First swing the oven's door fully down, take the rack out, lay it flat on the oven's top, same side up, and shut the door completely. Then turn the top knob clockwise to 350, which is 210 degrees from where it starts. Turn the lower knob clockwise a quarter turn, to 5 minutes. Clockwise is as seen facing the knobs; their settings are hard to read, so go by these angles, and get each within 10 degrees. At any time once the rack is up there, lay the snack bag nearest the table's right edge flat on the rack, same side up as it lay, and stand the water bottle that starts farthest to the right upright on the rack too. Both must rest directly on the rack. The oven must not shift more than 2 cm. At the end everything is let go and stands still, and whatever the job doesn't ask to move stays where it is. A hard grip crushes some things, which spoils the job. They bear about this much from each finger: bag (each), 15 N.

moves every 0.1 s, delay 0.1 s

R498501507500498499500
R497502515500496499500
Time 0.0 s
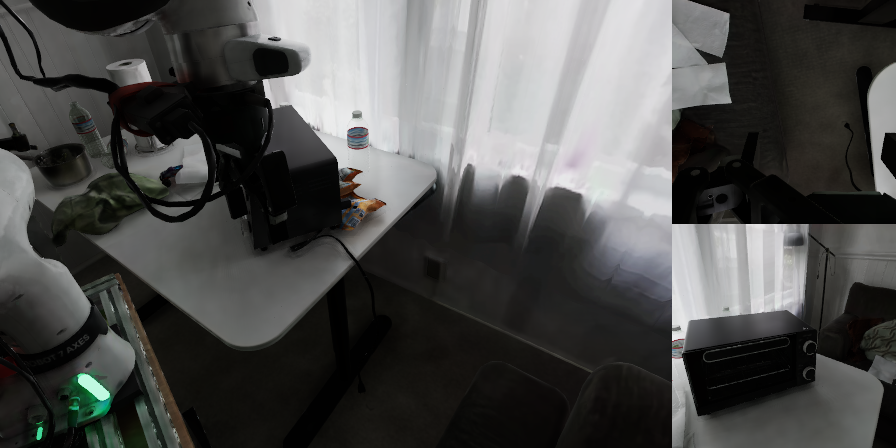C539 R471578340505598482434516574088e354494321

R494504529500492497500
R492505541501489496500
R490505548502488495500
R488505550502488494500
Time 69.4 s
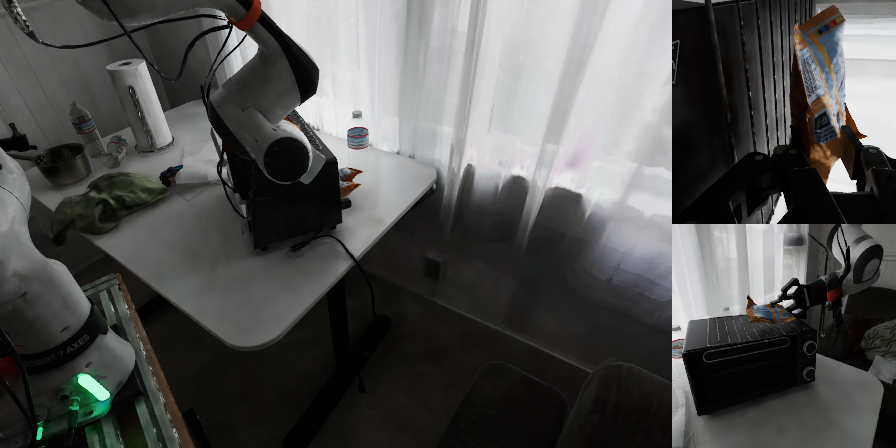C539 R457600459479533592493406532031e407489355

R509492505491503498500
R509493506492503499500
R509492507493502499500
R510491508495502500500
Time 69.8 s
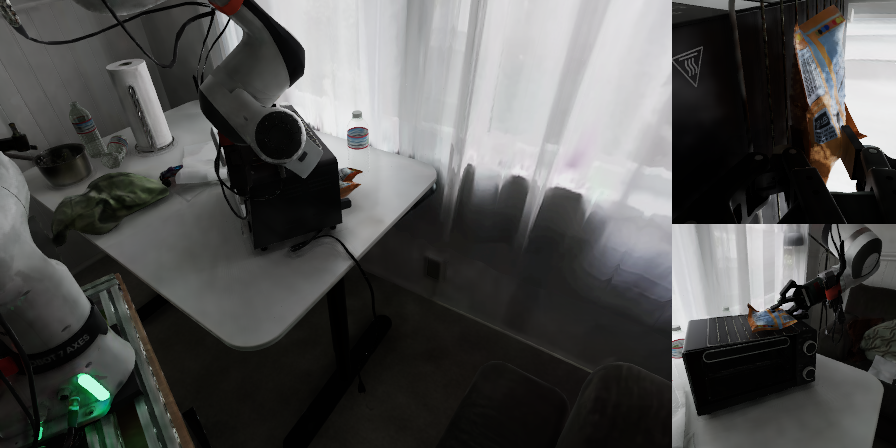C539 R457604457481546587490411545031e404488355

R510490509497502500500
R510493508497503500500
R510494508498503500500
R510494507499503501500
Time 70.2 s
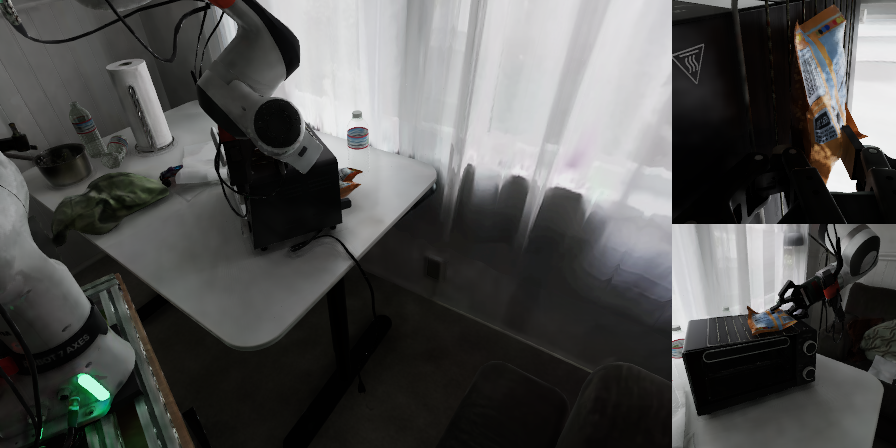C539 R457604458481550585488413548031e403488355

R509494506
R509494506
R509494506
R509494506
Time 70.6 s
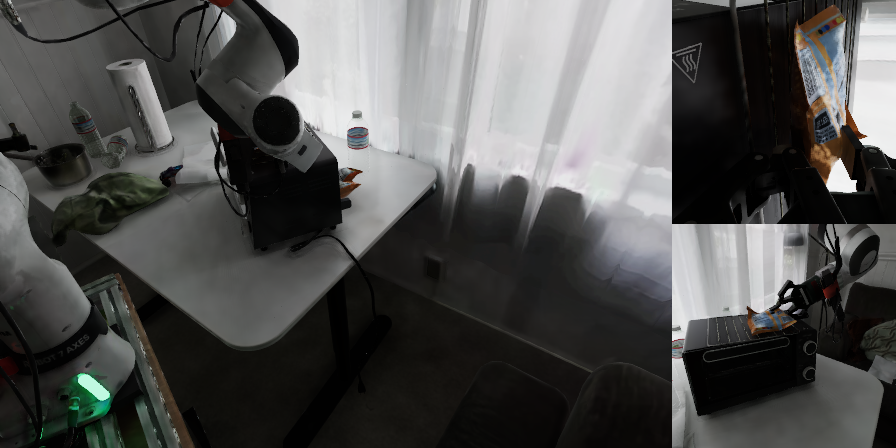C539 R457604458482550585489413549031e403488355

R508494506
R506495506
R504495505
R502496505
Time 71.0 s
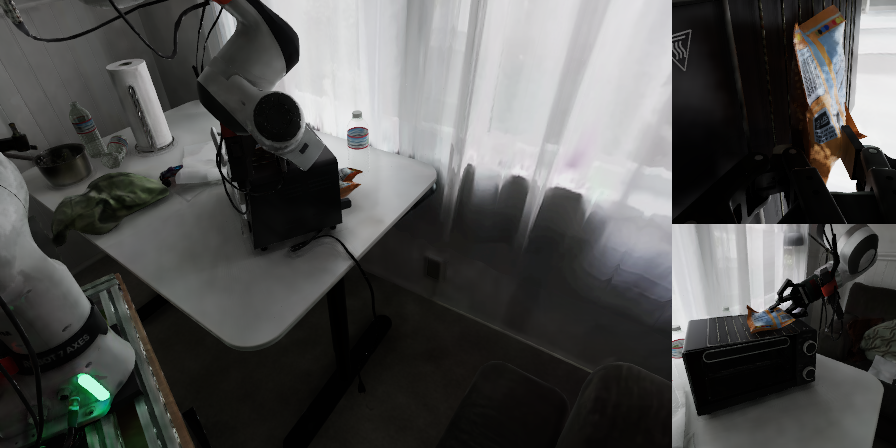C539 R459604459483551585490414550031e403488355

R501497503
R500498502
R499498501
R499498500
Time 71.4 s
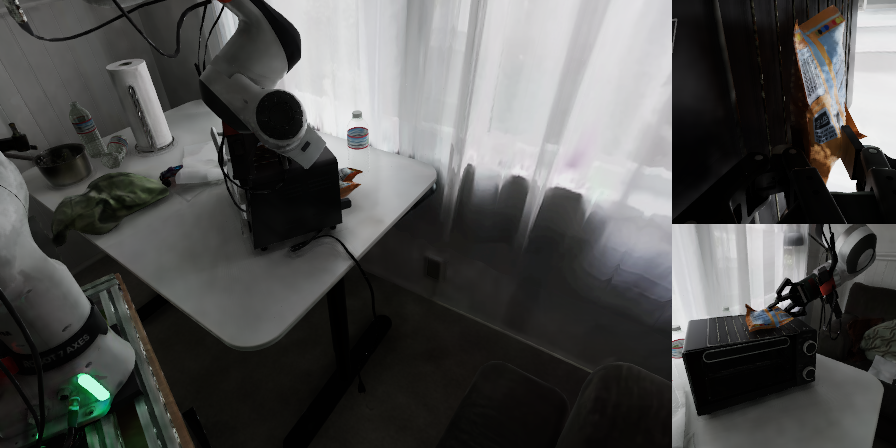C539 R460603460483550585491414549031e404488355

R499499500
R499499500
hold
R499499500
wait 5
R500499499500500500519
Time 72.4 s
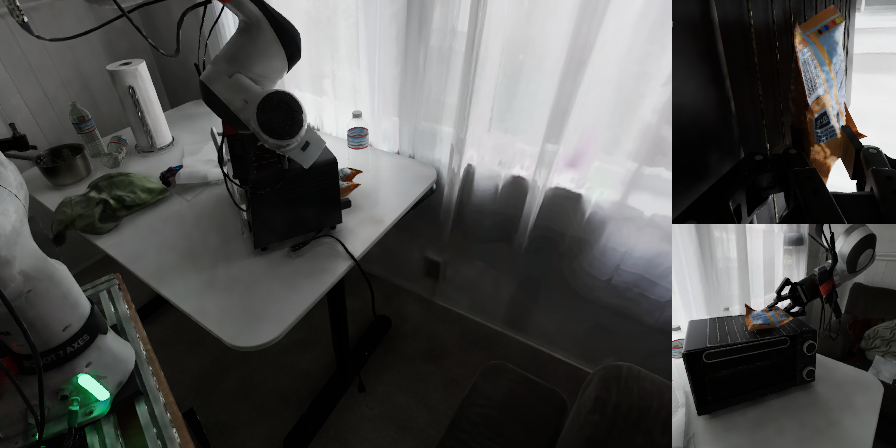C539 R459603460483550585491413549031e404488355

R500498499500500499519
R501495493500500499517
R503493486500500499508
R505487475
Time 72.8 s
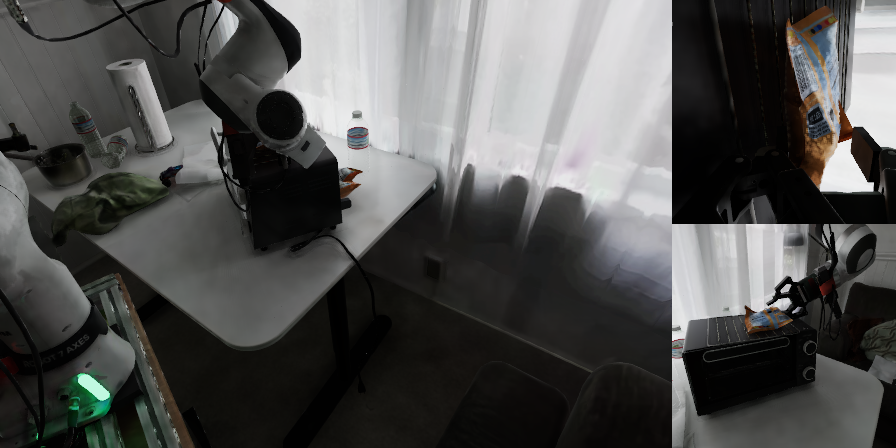C539 R460603460483550585491413549051e403488355

R506481464
R509473458499501502500
R510467455499502504500
R518472465497505509500
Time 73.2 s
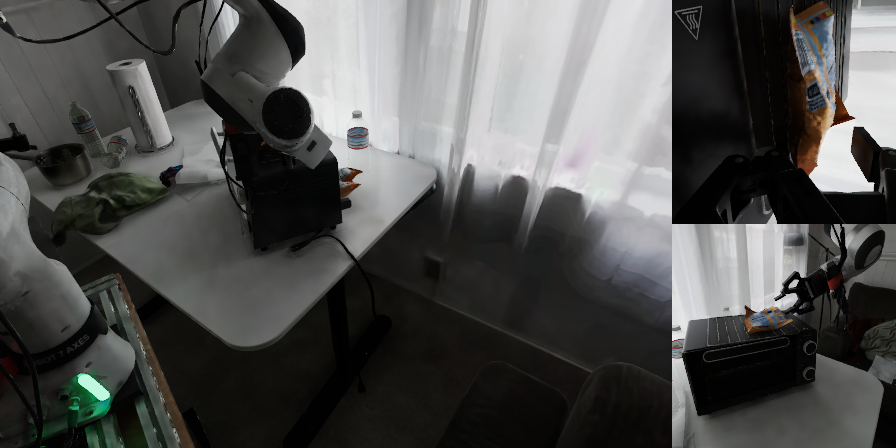C539 R464598451482550585491413549051e401487351

R525479475496507514500
R533488485495508519500
R540494492494509522500
R547498497494510524500
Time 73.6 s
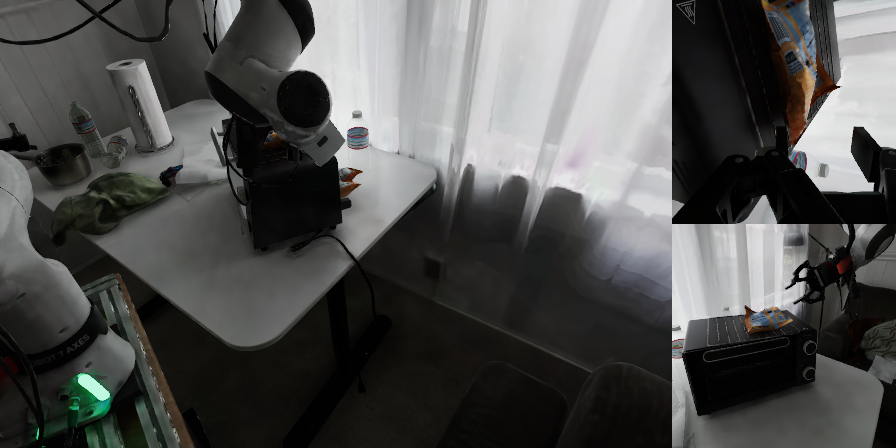C539 R472591445481550584509416553051e400486349

R551501499494510525500
R553503500494509525500
R554503500494509525500
R554503501494509525500
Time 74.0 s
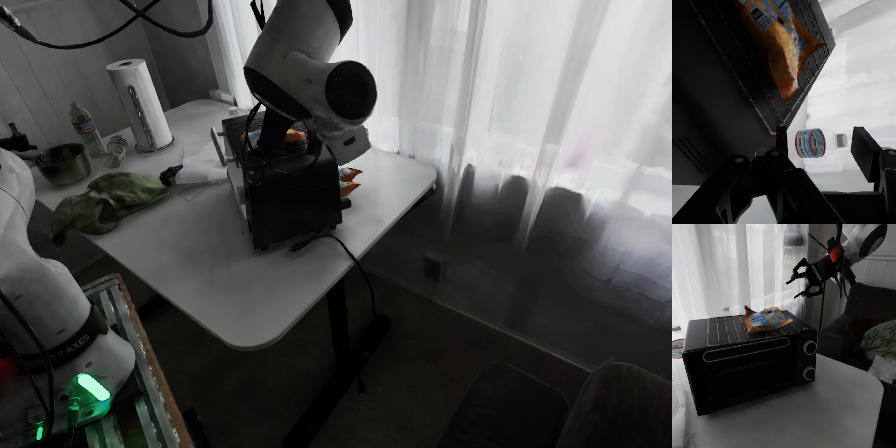C539 R485590444477550583535424555051e410489351

R553503502494510526500
R550506508494510526500
R547510513494509526500
R541517523494509525537
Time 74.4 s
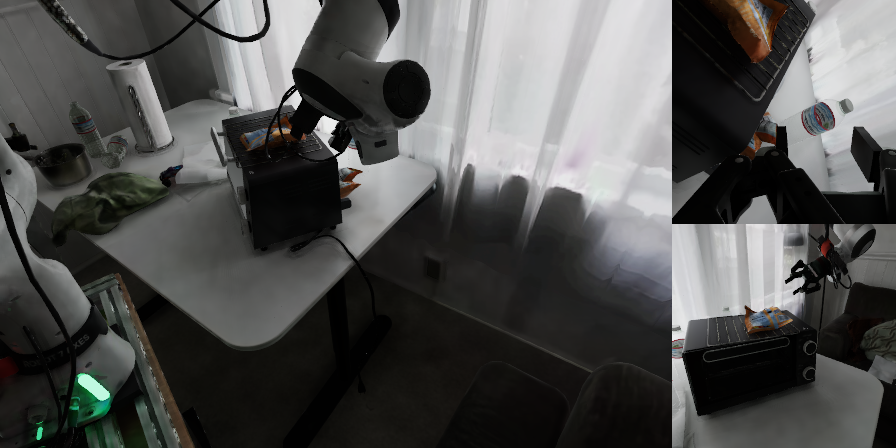C539 R499591445474549583558439554051e422494355

R536522531494508524537
R526521527496506518534
R519523533496505516526
R513524538496505515517
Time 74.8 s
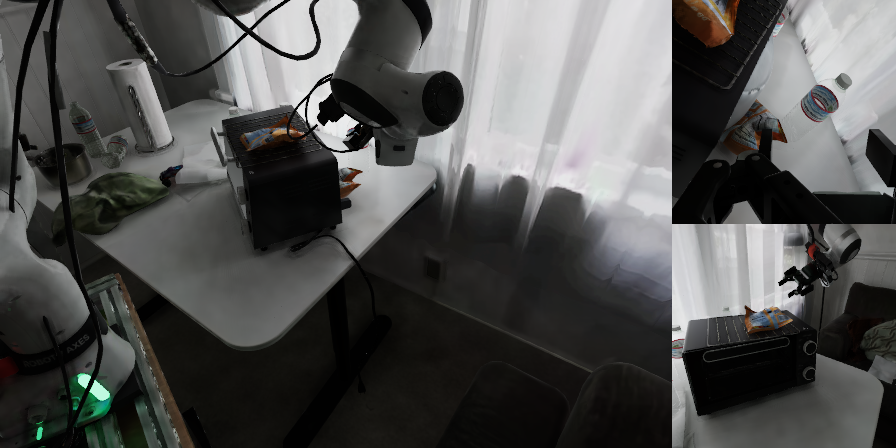C539 R507597452471548583573455551079e432501359

R512525543496505515509
R512527547497506515500
R513529548497507514500
R514530549497508514500
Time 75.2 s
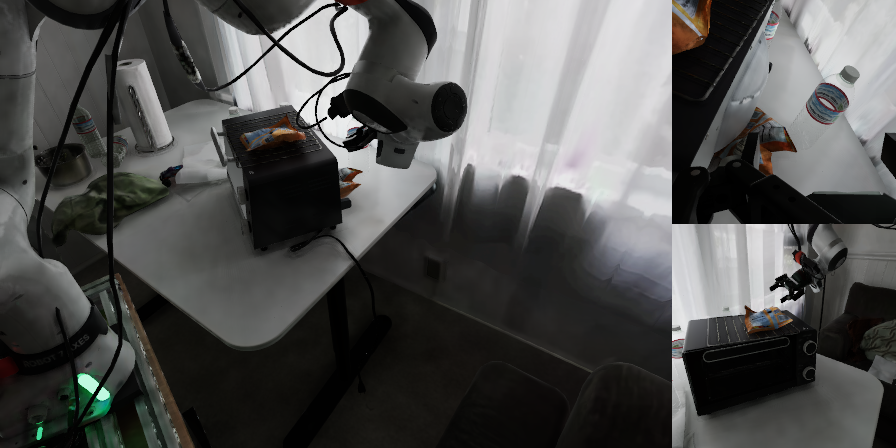C539 R507604463466546582581469550088e438508365

R513523538498507510500
R513522538498507510500
R513522539498507510500
R513524543497508511500
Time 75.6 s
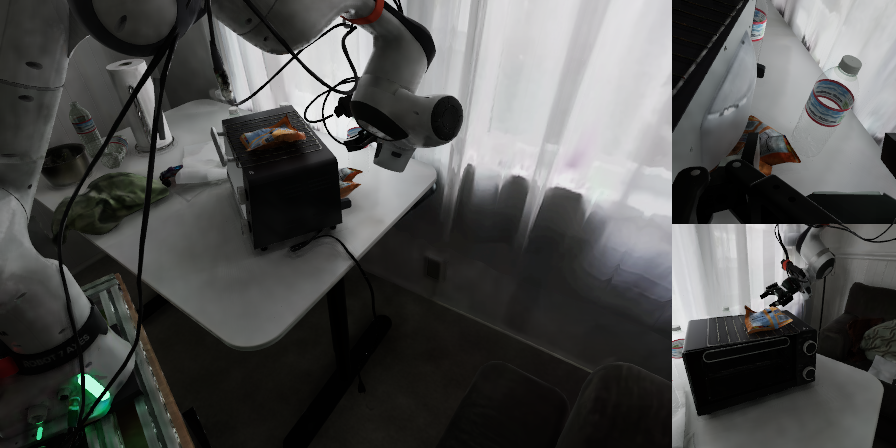C539 R508611473465545582586480547088e443516370

R512521537498507509500
R511521536498506509500
R512519532498506508500
R512517530499506508500
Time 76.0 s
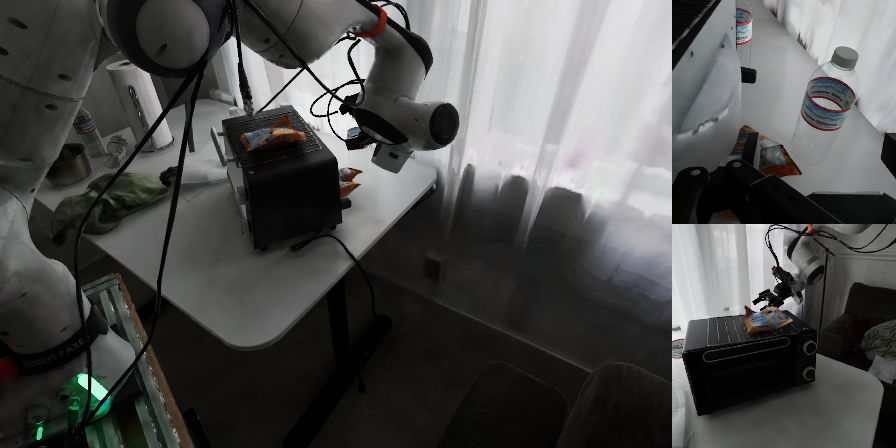C539 R509616481464544582589488545088e446522374

R512515528499506507500
R511513525499506506500
R510511522499505504500
R509508517500504503500
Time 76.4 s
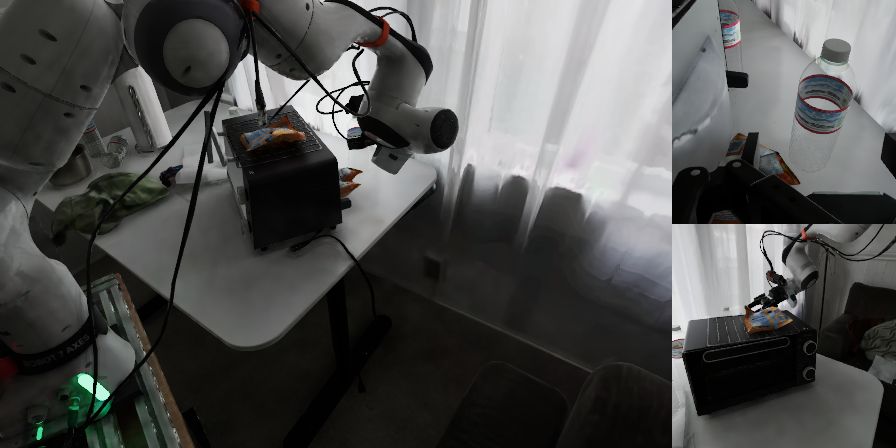C539 R510620487463543582590496542088e448528377

R508506515500504502500
R508506514500504503500
R508507515500504503500
R507507516500504503500
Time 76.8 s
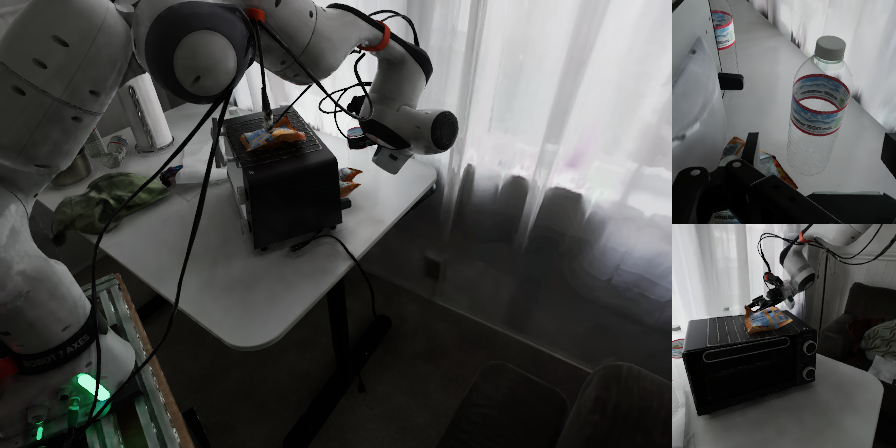C539 R510621489463543583591497542088e449530379

R506507516500504503500
R506506513500504502500
R506504511500504501500
R506503509500504501500
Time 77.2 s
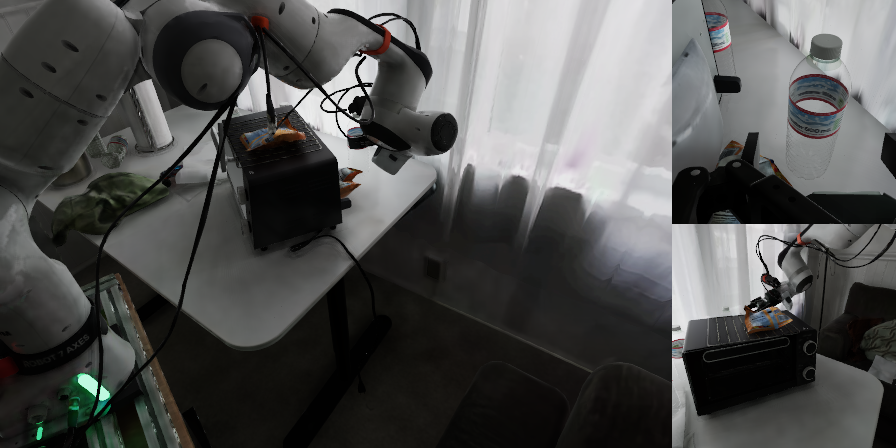C539 R511623491463542583591500541088e450532380

R506502508500504501500
R506502507500503501500
R506502507500503500500
R504502506
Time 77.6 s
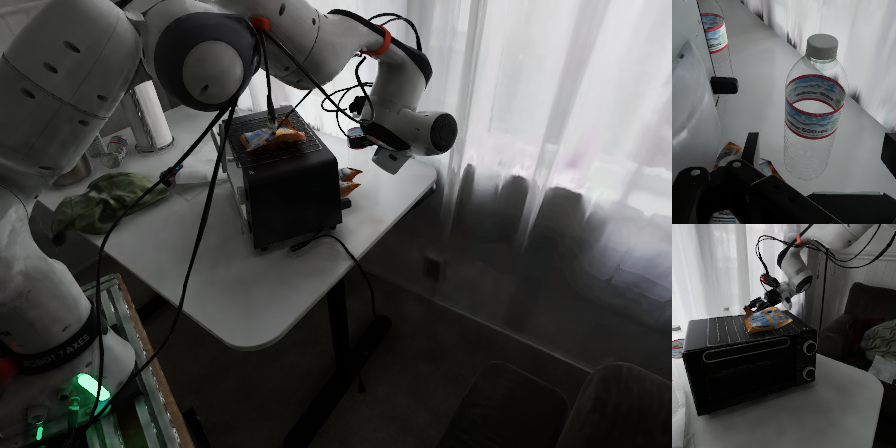C539 R511623492464542583592500540088e450533380

R502502505
R501501502
hold
hold
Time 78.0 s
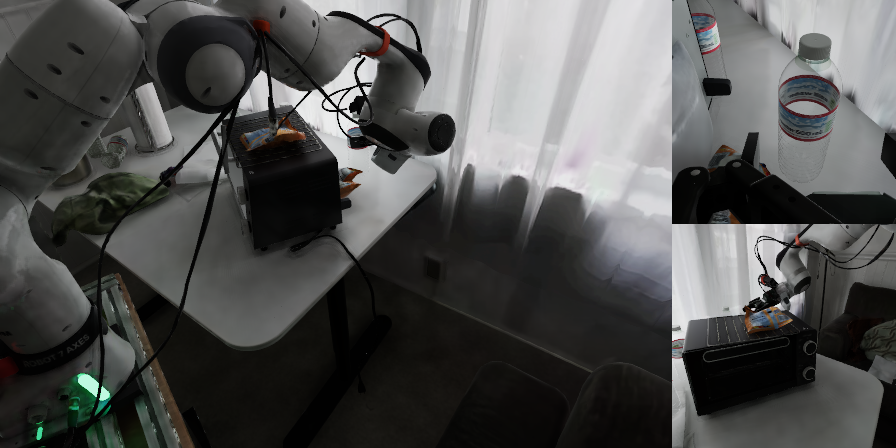C539 R512624493465542584592500538088e450534381

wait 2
R498502503
R496504508
R492509519
R489514528
R486517535
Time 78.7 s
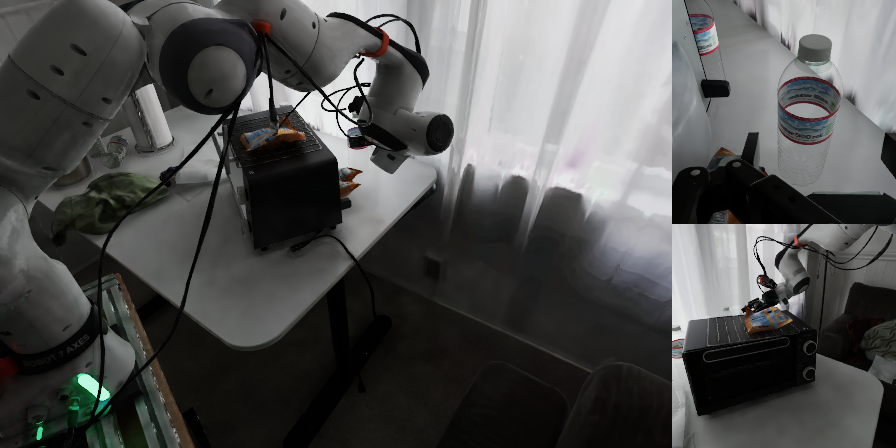C539 R510625496465542584592500538088e449536383

R486519538
R487519538
R489519537
R492516530
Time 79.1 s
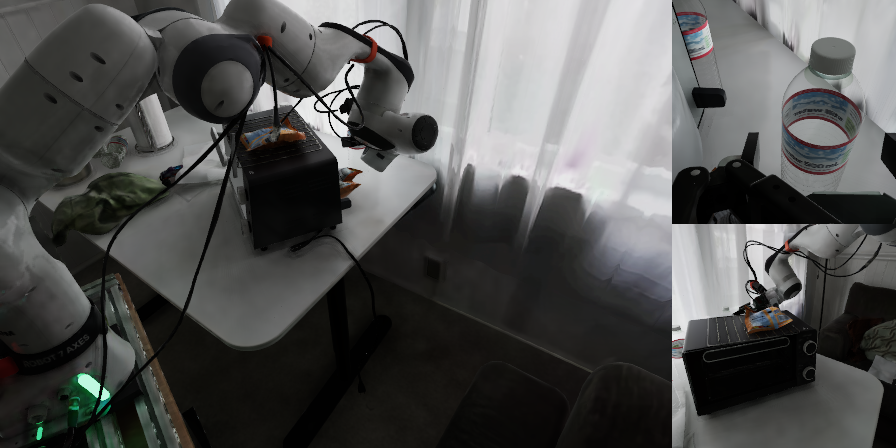C539 R505630507465542584592500538088e448541388

R495513524
R499507515
R501503508
R503500504501500500460
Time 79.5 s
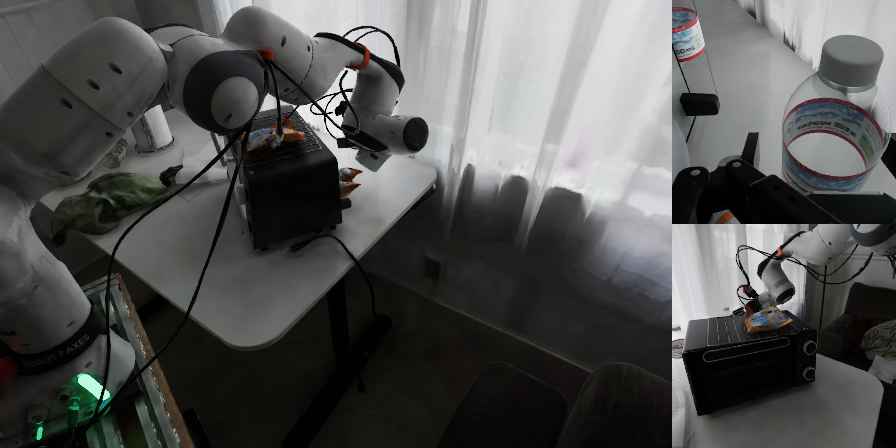C539 R503634513465542584592500538088e448546391

R502499502500500500460
R501499502500500500460
R500500501500500500460
R500501501500500500460
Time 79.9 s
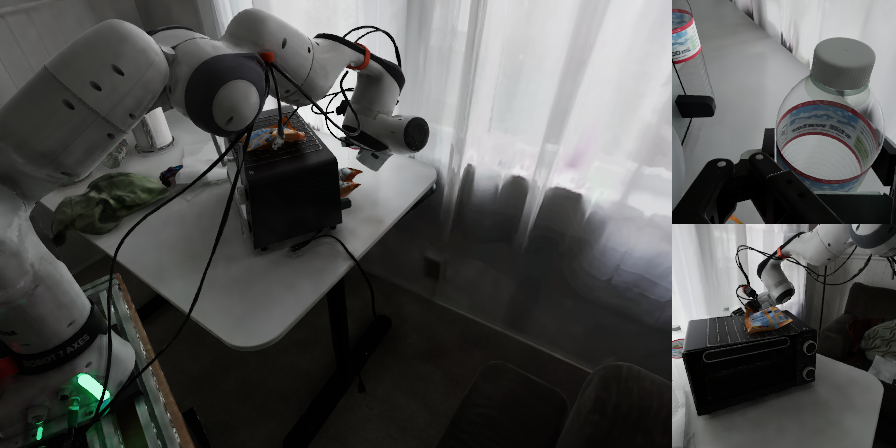C539 R504633513465542584592500538063e448546391

R499501500500500500460
R499501500500500500460
R499501500500500500460
hold
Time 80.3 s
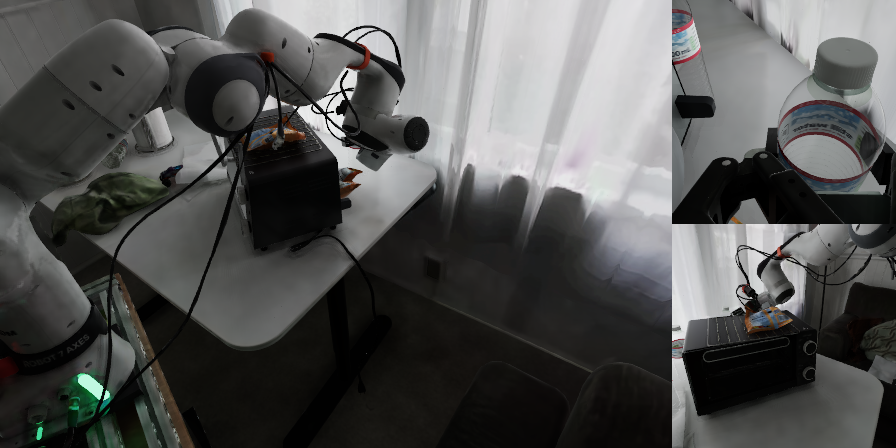C539 R504633513465542584592500538062e447545391

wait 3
R499494500
R499487500
R499466500
R499446500
R495424499
R490408496
R488425492
R480426487
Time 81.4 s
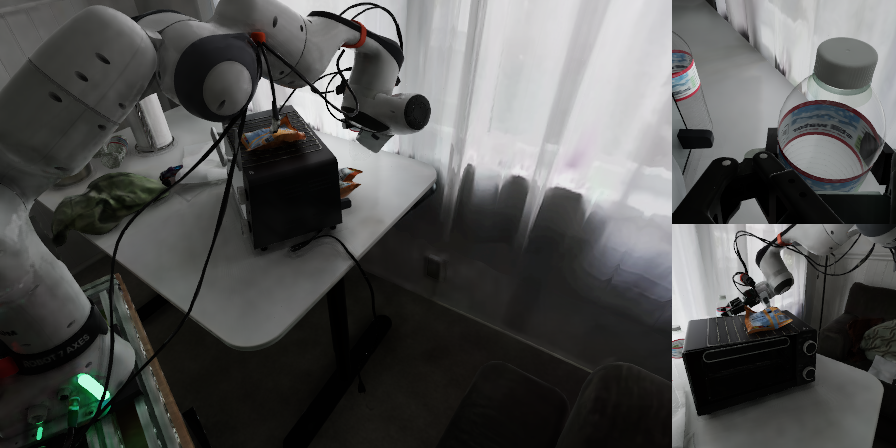C539 R505615516467541585593499537062e445538389

R473429483498498500490
R468424480498498500490
R465417479498498500490
R471434480
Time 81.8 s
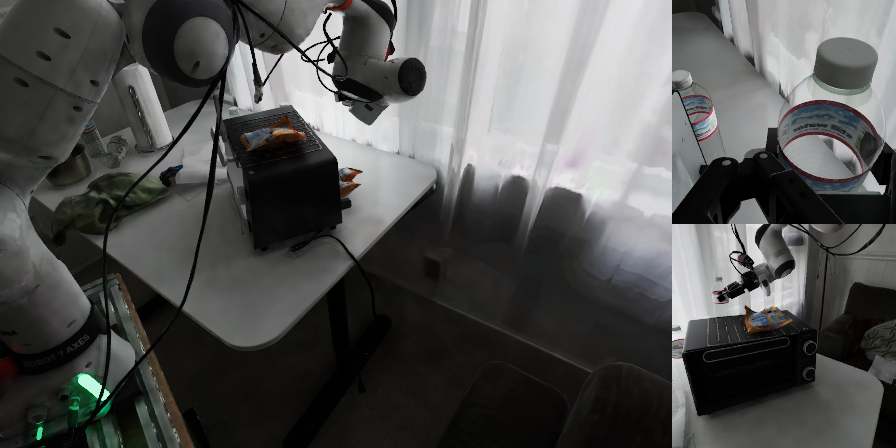C539 R501600516467540585593499537062e441527387

R469433479
R467433478
R456433475497502501490
R446432472498505500490
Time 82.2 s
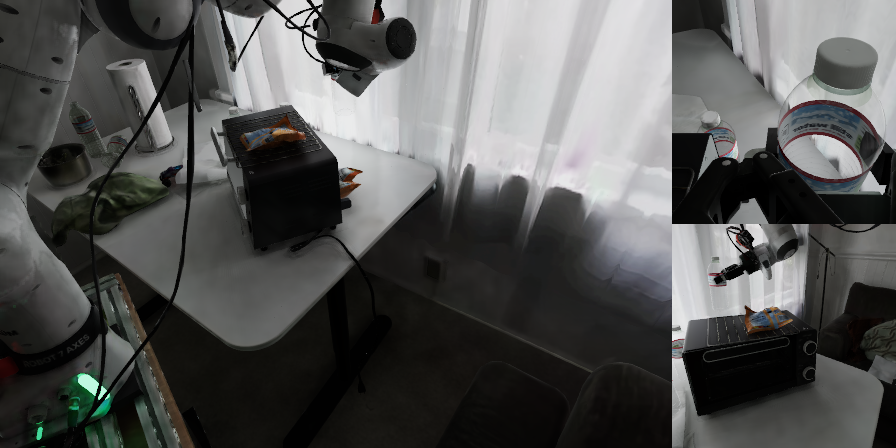C539 R494583514466541585593499537062e434515382

R454448474498504500490
R451463474499507500490
R451477473499509500490
R449484472499511500490
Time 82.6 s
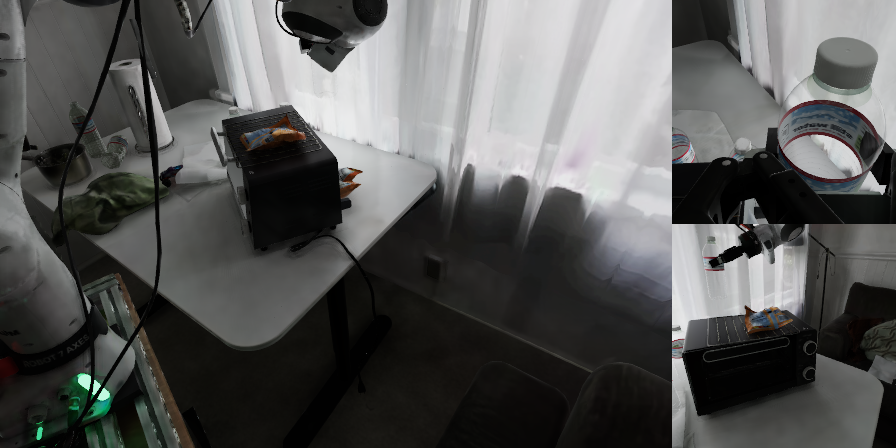C539 R483571511470542586595500533062e423503376

R458486475500508499490
R457486474501508498490
R456485473501509497490
R452486472501510497490
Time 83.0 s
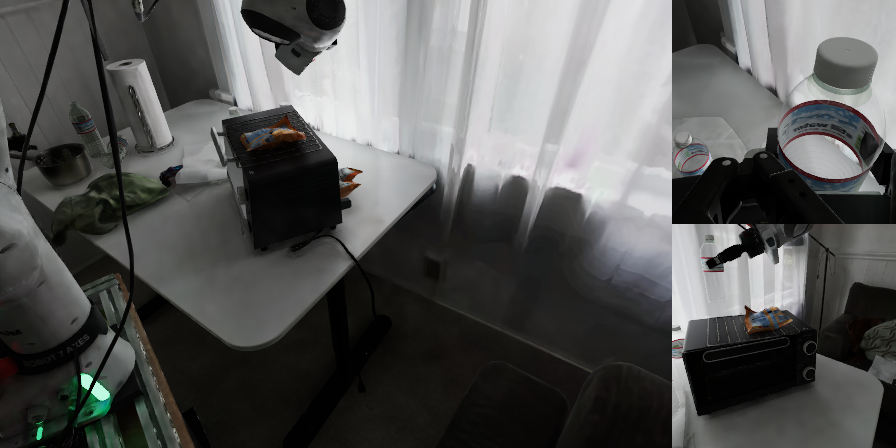C539 R470571508479543588598503522062e413495370

R460485475501507497490
R458485475501507497490
R458485475502509497490
R456487475502510496490
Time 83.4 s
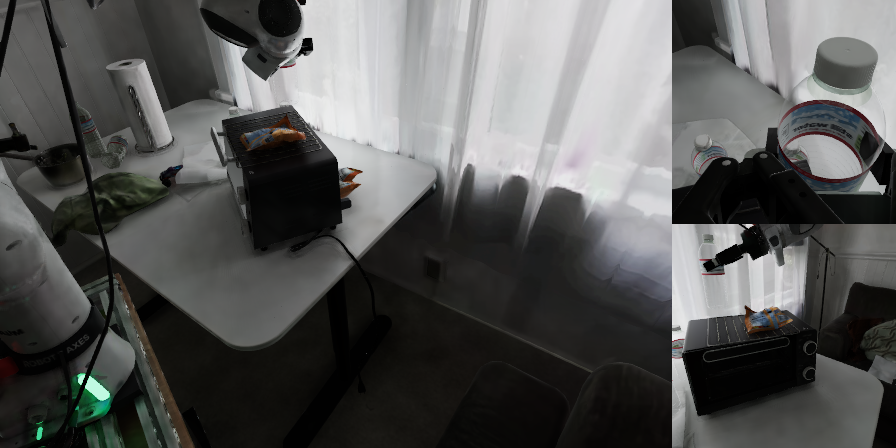C539 R460572504486543589599504514062e406491366

R465486478502507496490
R471492480502505496490
R480496482502504496490
R488497484502503496490
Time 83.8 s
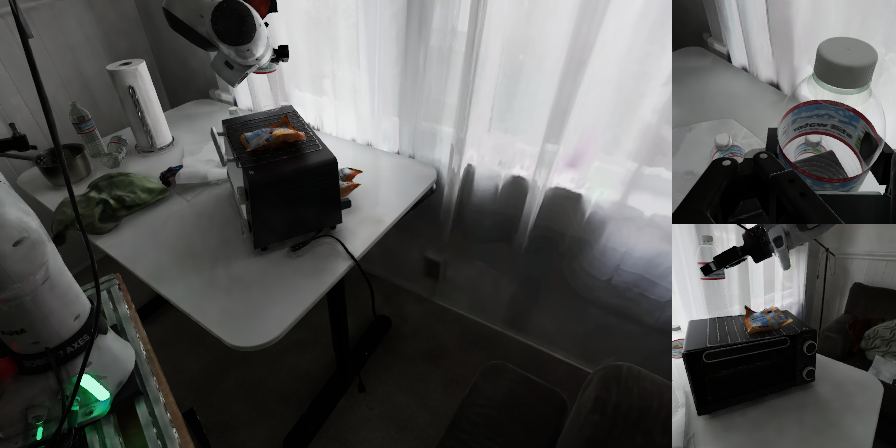C539 R449574501493544590600504506062e399489362

R494500488502501496490
R497498491503500496490
R499496493503500496490
R500495495503500496490
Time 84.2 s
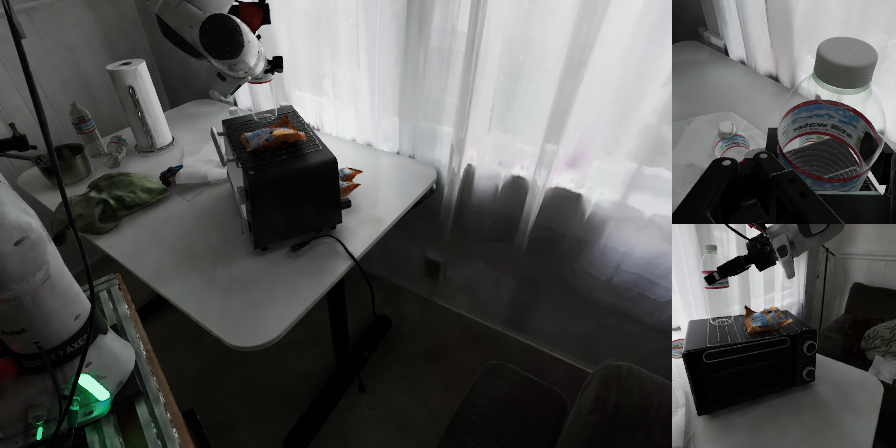C539 R446579498495545589600503504062e398488362

R501495497503499497490
R501495498503499497490
R501492498503499497490
R501494498503499497490
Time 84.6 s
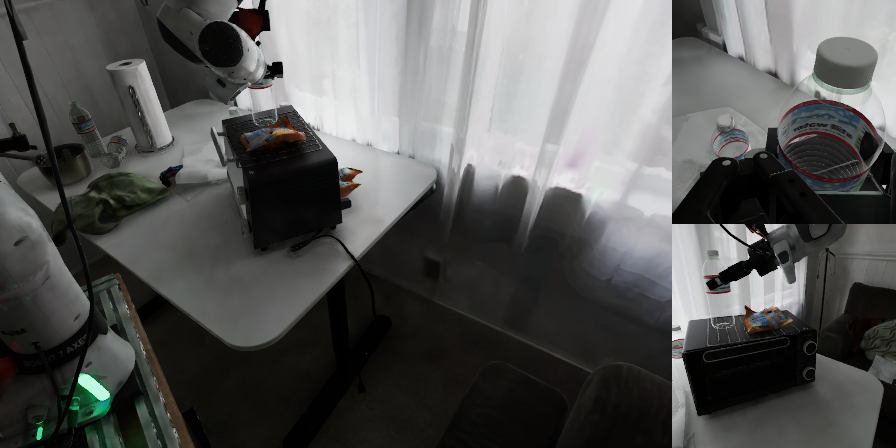C539 R446581498496545589600503503062e399489362

R501496498503499497490
R501498498503499497490
R501498498503499497490
R501498498502498497490
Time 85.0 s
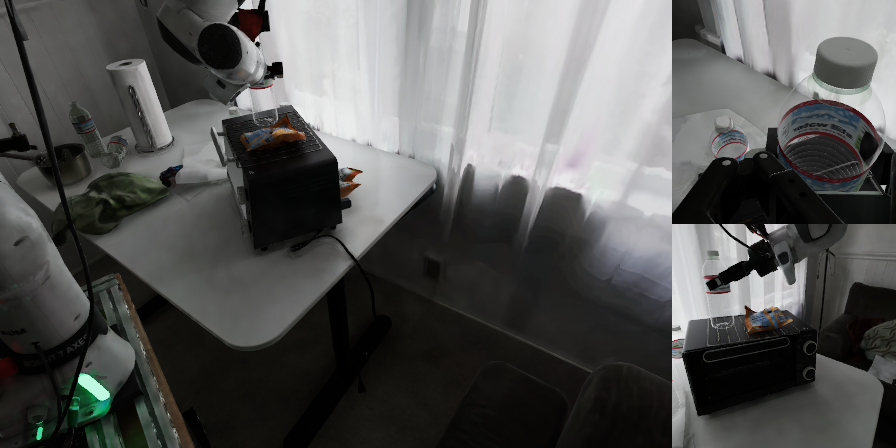C539 R446581498496544590600502503062e399489362

R501498498502498498490
R501498498502498498490
R501498498502498498490
R501498498502498498490
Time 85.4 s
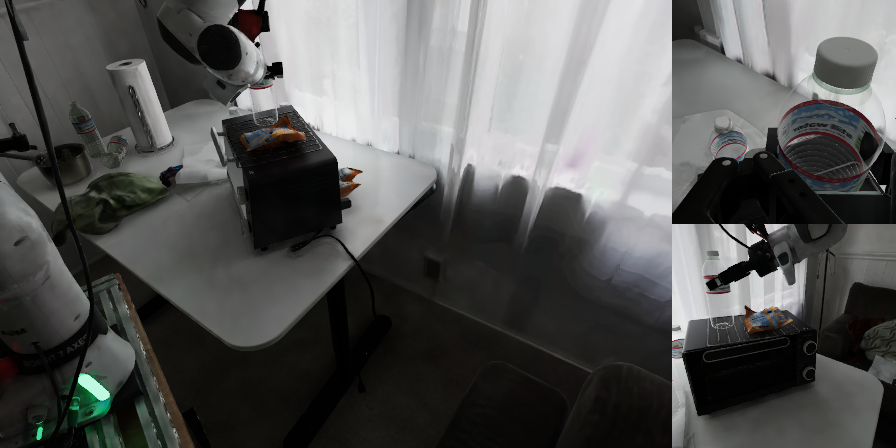C539 R446581498496544590600502503062e399489363

R501498497
R501498497
R502498497
R501498497
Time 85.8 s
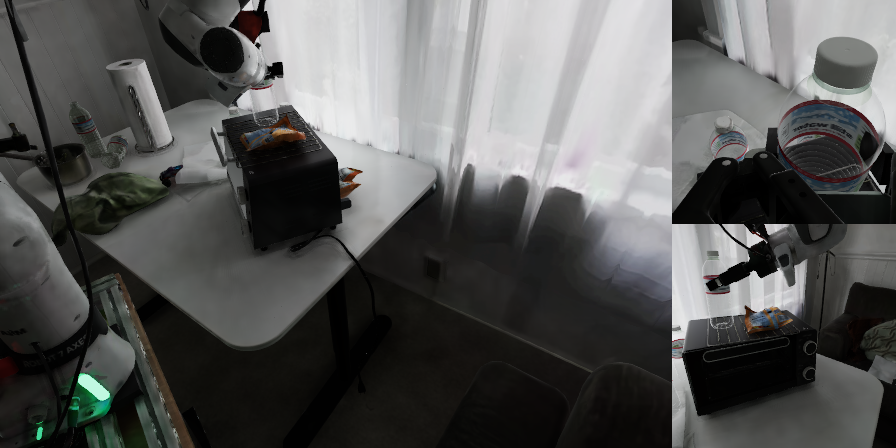C539 R446581498495542590600501505062e399489363

R501498497
R501498497
R501498498
R500498498500501500525
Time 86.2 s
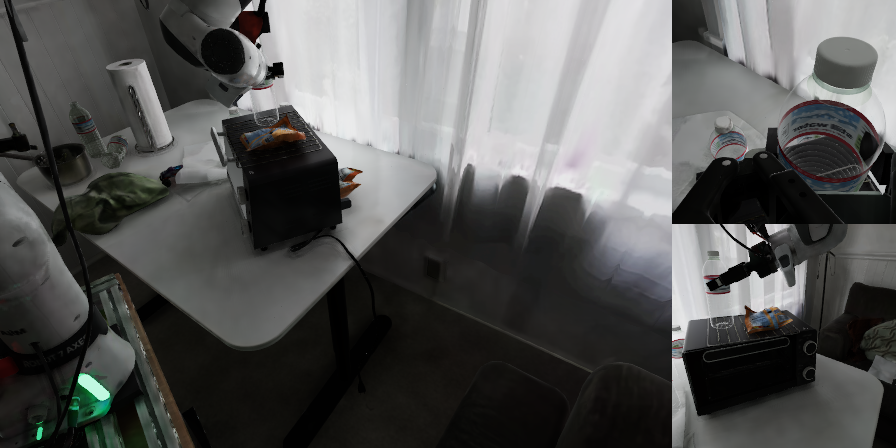C539 R447581498495542591600500505062e399489362

R500498498500501500525
R500498498500501500525
R500498498500500499519
R498500499499500500510
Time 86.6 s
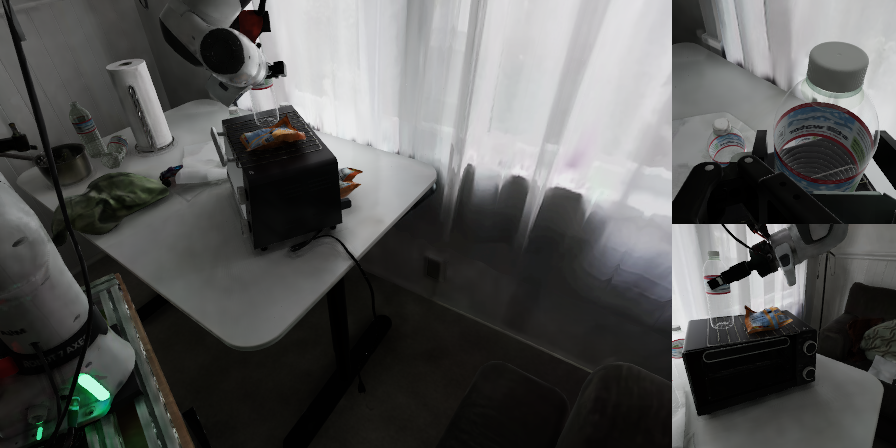C539 R447580498496542591600500504081e399489362

R498502499
R498503500
R498503500
R498502501
